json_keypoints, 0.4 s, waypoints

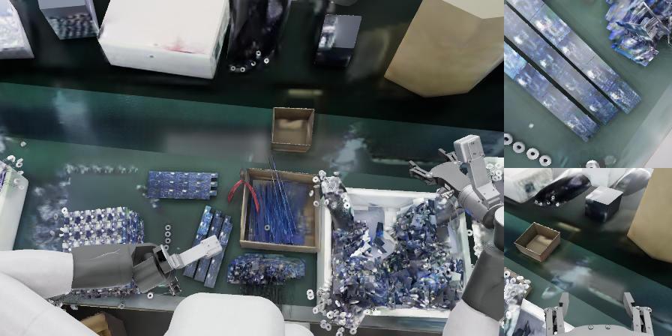R 469 -422 292, 76 31 -58, 40 -92 3, 70. L 201 195 34, -1 0 -100, -86 -52 0, 15. Camera 73 -17 1247, 36 1 -93, 3 -100 0
{"right": {"points": [378.0, -459.3, 361.8, 450.6, -381.1, 290.8, 486.7, -463.9, 293.9]}, "left": {"points": [201.9, 194.9, 153.7, 186.2, 185.9, 33.8, 216.3, 204.1, 33.6]}}

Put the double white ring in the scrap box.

{"left": {"points": [243.4, 133.9, 217.5, 241.8, 120.2, 97.9, 258.4, 132.0, 98.1]}}
